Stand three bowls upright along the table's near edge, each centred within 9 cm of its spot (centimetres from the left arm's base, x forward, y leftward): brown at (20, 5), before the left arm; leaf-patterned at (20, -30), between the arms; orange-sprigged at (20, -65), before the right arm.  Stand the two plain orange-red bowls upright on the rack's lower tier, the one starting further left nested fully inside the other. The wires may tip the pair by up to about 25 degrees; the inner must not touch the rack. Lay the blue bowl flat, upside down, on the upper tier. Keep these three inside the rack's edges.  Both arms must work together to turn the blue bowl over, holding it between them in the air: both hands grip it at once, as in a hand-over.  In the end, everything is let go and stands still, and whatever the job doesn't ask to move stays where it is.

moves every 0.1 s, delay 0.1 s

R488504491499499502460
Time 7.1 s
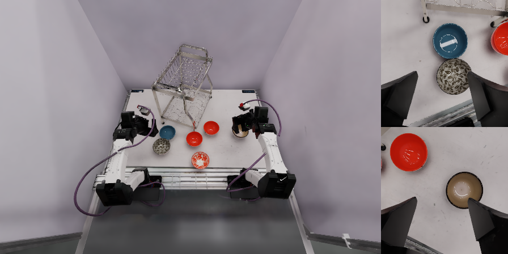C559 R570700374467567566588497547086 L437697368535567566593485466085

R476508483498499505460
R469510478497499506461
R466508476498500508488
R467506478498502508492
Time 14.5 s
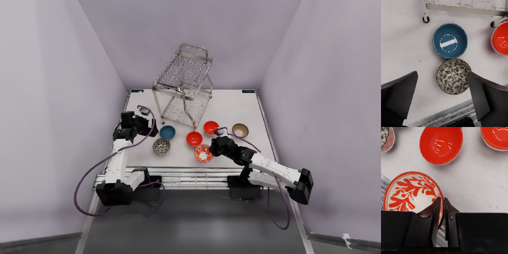C559 R527713342449561560585525547006 L437697368535567566593485466085

R535485501499492500494
R530486501500490502494
R529486503501489503494
R527484504502489504494
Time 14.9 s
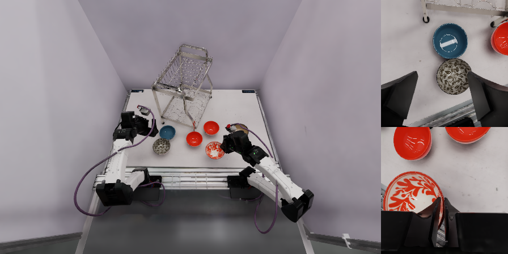C559 R544713345455565560588522542006 L437697368535567566593485466085

R526482505504488505494
R524481505505486505494
R524482506505485505494
R524484507505485505494
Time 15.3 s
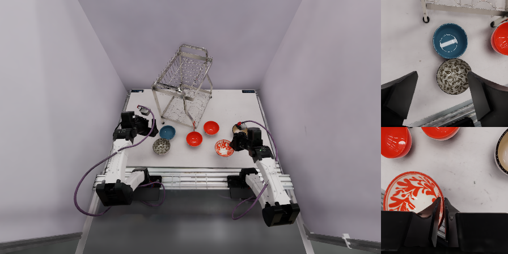C559 R558712348457567561589523539006 L437697368535567566593485466085

R524484508506485505494
R523484508507485506494
R524483509508486506494
R525484510508486506494
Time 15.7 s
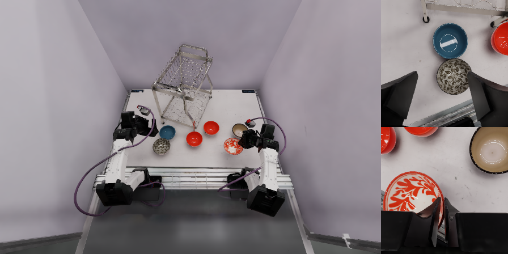C559 R572713351456569558589523540006 L437697368535567566593485466085

R522484510508488506494
R523487510508489506494
R524490511509490506494
R521490510509492506494
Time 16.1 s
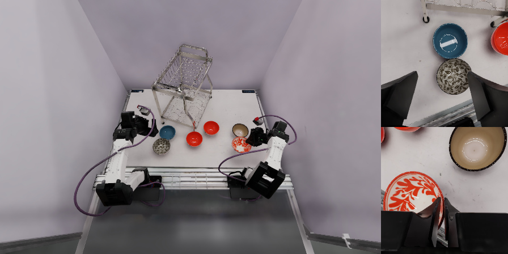C559 R584714354453570554587524544006 L437697368535567566593485466085

R520498511509493506494
R517505511509494506494
R513507510508495507494
R507514510508496507494
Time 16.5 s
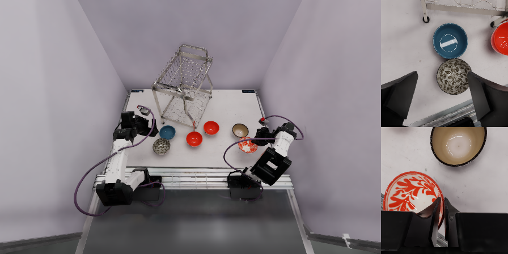C559 R594719355451570553585524547006 L437697368535567566593485466085

R501516511509497506494
R497517510510498506494
R494512507509499507494
R493509507508500508494
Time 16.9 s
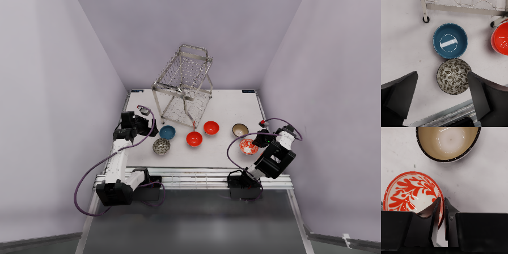C559 R597727356450570552584523550006 L437697368535567566593485466085

R493506508508500507494
R491506507507500508494
R490505505507500508494
R490503505506500509494
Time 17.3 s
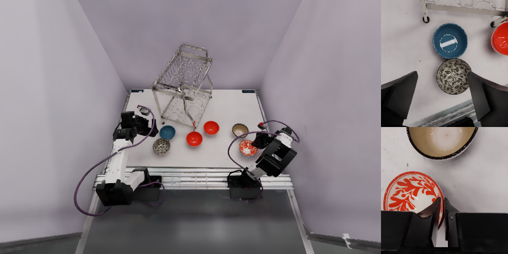C559 R598732357451570553584521550006 L437697368535567565593485466085

R489501504506500509494
R490500505506500509494
R489501504506500509494
R489501503506500509494
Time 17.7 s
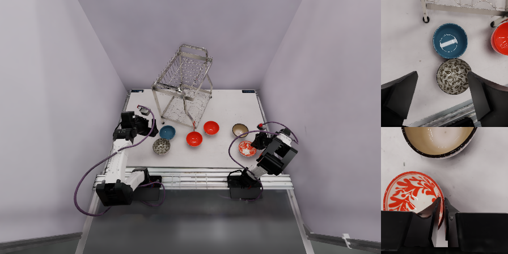C559 R598735357450569553584522550006 L437697368535567565593485466085

R490501502505500508494
R491500501504500507494
R492500500503500506494
R492500499502500506494
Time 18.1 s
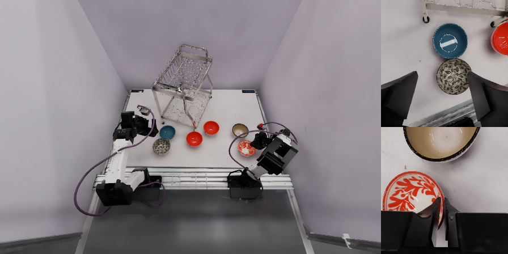C559 R597735358449566555583522551006 L437697368535567565593485466085

R493500499502500506494
R493500499502500506494
R493499499502500505494
R494499499501500504494
